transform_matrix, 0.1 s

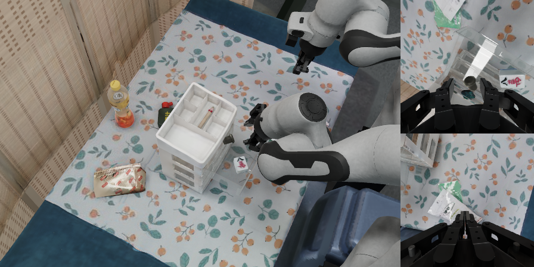R 324 -263 276, 16 2 -99, 16 -99 0, 1. L 390 -35 215, 43 -16 -89, -33 89 -32, 42. Camera 264 610 1327, 20 -46 -87, -92 -39 0
right matrix: 0.973 0.159 0.165 0.324 0.157 -0.987 0.024 -0.263 0.166 0.002 -0.986 0.276; gripper: 0.001
left matrix: -0.842 -0.326 0.430 0.390 -0.427 0.890 -0.160 -0.035 -0.330 -0.318 -0.889 0.215; gripper: 0.042

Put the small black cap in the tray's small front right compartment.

right matrix: 0.973 0.159 0.165 0.324 0.157 -0.987 0.025 -0.263 0.166 0.001 -0.986 0.276; gripper: 0.000
left matrix: -0.844 -0.125 0.522 0.394 -0.226 0.965 -0.134 -0.024 -0.487 -0.231 -0.842 0.213; gripper: 0.048
